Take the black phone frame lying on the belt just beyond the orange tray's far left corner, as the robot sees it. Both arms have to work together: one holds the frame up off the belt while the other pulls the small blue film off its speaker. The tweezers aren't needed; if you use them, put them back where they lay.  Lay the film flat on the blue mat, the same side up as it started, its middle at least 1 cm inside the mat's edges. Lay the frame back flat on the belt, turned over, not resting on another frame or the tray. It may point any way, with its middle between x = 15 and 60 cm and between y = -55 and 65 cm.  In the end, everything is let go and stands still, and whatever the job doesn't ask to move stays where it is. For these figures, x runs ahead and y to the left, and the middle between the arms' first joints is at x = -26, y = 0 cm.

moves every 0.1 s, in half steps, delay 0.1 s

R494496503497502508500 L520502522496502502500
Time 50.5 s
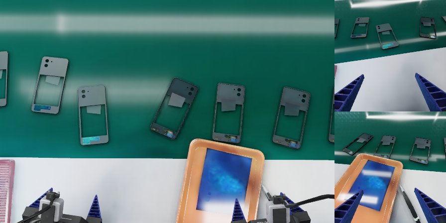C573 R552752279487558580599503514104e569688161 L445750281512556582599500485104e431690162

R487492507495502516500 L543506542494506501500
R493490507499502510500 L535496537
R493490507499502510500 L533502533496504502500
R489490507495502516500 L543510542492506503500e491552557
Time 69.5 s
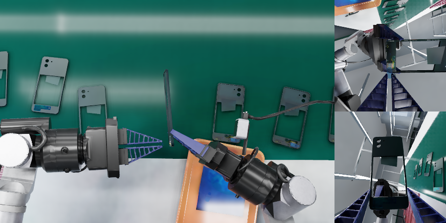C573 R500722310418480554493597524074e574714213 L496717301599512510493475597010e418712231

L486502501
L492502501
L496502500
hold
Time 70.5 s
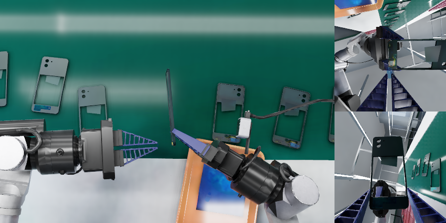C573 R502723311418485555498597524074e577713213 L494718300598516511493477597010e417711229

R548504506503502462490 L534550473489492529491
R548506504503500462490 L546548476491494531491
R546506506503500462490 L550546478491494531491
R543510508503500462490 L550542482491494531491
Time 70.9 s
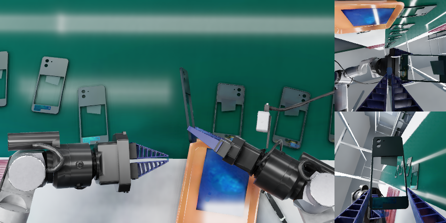C573 R513725313417506556524594525074e592706214 L500729295591538515491483598010e415712224

R543510510503500462490 L552542484491496529491
R541516512503500460490 L551542488493496530491
R541518512503498460490 L553542489491494529491
R537522513503498462490 L553542489491496529491
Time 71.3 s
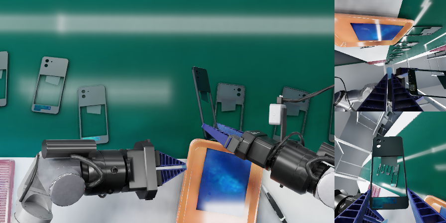C573 R523728315423529557550583526074e605695218 L510738293580558515489489599010e419713227

R537526515503500462490e532456529 L551542490491496529491
R533530513501500462490e520466528 L549546492491494529491
R531530515501500462490 L547550492491494529491
R529534517503500462490 L545552492489496531491e550494554
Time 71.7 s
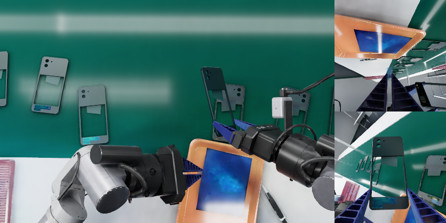C573 R532735319435548558571565526074e611686224 L519748291565575514486494599010e429714235

R527536516503500462490 L541554495489496531491e549486560
R523538516501500462490 L534558499493494532491
R519538518501500464490 L530560497491494531491
R517540517501500464490 L522558498491494529491e550478550
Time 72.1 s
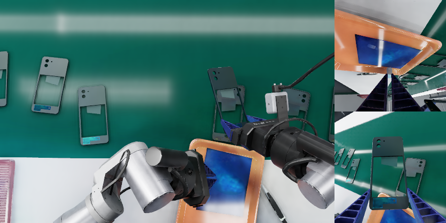C573 R538743323451564560587542526074e610687229 L527759289547588510482498598010e440712244

R515540517501500464490 L512552501494496526491e538474551
R507524511500500478490 L504534502497498516491
R503522508500500482490 L504518500497500506491
R509526511502500480490 L500514502e490486521
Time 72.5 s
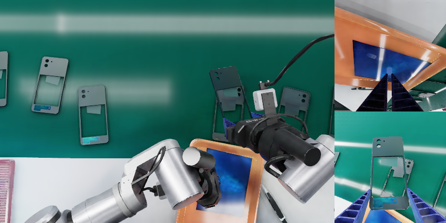C573 R542749326466572561594522526074e605690235 L530767289534594507479500598010e447709251

R503526508500500482490 L502512500e486484525
R505522506499502484490 L498510502
R501516506501500488490 L502506500
R500514504501500490490 L500506500
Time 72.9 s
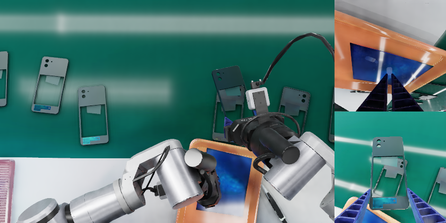C573 R543754328476575561596510526074e602693238 L530769289533594507480500598010e445707255

R502512504499500490490 L500504498e488486521
R500510502499500492490 L500504498e486482525
R502510504501500492490 L498504504
R500512502501500492490 L502504500
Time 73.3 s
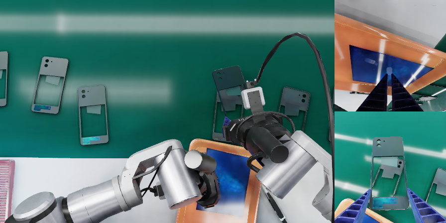C573 R544756329481577562597503525074e600694240 L530770289533594507480500598010e444705257

R498508502
R498504500 Le497492510
Le497492510
hold
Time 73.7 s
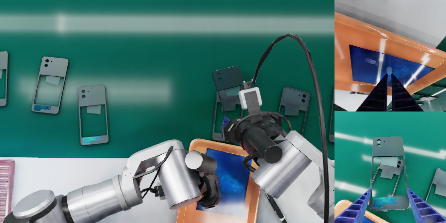C573 R544757329484577562597500525074e598695240 L530771289533594507480500598010e443704258

hold
hold
L500500500500500500514
L500498500500500500511
L494478499500500500508
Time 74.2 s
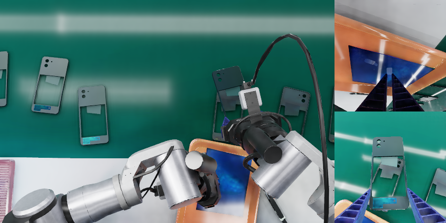C573 R544757329484577562597500525074e598695240 L530771289533594507480500598016e443704259

L488458499
R486500499 L472446502e464480523
R472502500 L456446502e450478520
R466500499 L449454504
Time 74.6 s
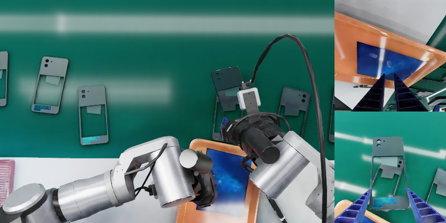C573 R542757329484577562597500525074e597696241 L525763289533594507479500598020e438702261

R454502498 L452462500
R436504497 L444470499
R422506495 L440474499
R450504498 L462482499
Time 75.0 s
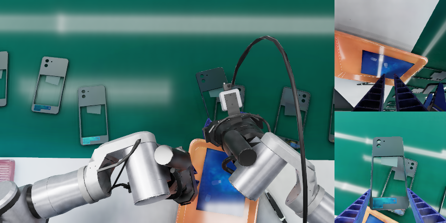C573 R532758329484577562597500525074e590700244 L514756290533594507480500598020e428699261

R452506498 L460486499
R442508497 L446486497
R422508493 L434484500e448496473
R452506496 L458488498e470502479
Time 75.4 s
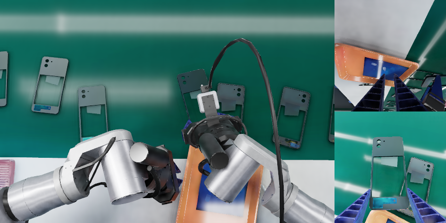C573 R520760328484577562597500525074e581704247 L504753290533594507480500598020e419697259

R454512496 L458492498
R444520495 L446492499
R429522490 L438490501
R456516494 L458492498
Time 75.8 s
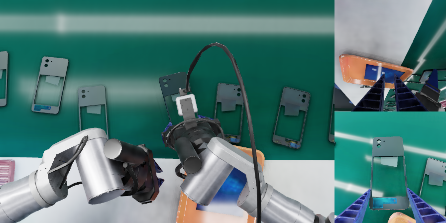C573 R508762327483577562597501525074e572706249 L493751290533594507480500598020e411696255

R472522498 L466494499
R478530498 L470494499
R478532494 L470496501
R484526497 L476496500
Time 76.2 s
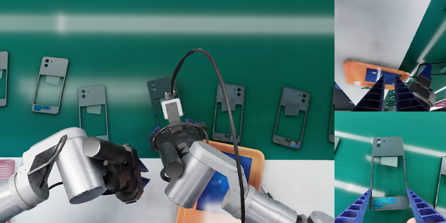C573 R502767326483577562597500525074e566708249 L486750290533594507480500598020e404693252

R488520497 L482498498
R488516497 L486498499e491502487
R494514497e499494512 L492498497
R498514498e505492512
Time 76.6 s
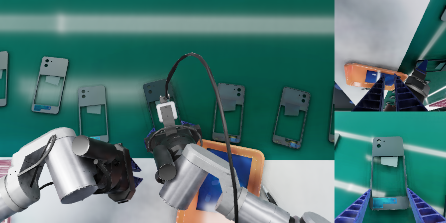C573 R499771326483577562597501525074e563708249 L482750290533594507480500598020e402693250

R504512502
R502510500
R502510500
R502510500
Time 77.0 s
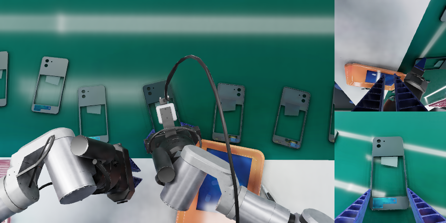C573 R499773326484577562597500525074e564707250 L482750290533594507480500598020e402693249

R500508500e503494508
Re503494508
hold
hold
